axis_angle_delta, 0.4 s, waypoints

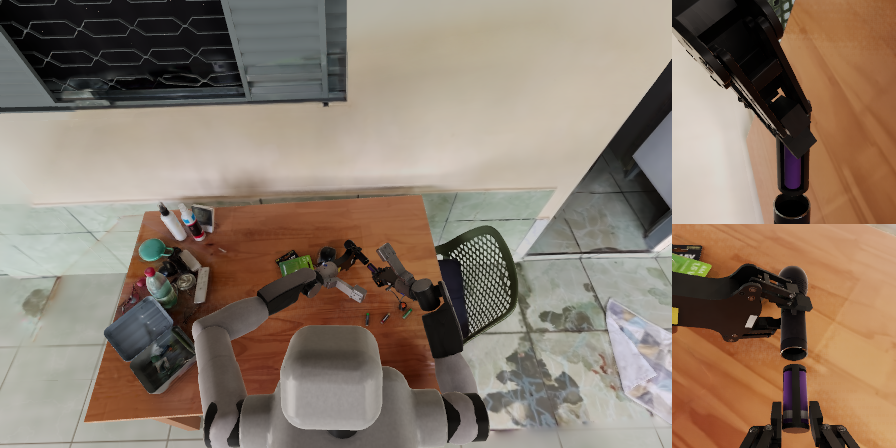R 491 -133 106, 61 42 -67, 57 -82 0, 21. L 581 -69 85, 65 -65 -40, -33 23 -92, 27. Camera -98 1 1250, 57 0 -82, -2 -100 -2

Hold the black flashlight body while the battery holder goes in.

right position: 0.9 0.6 -0.2; rotation: 0.03 -0.94 0.33 0.1; gripper: 0.0
left rotation: -0.74 -0.66 0.10 0.1; gripper: 0.0
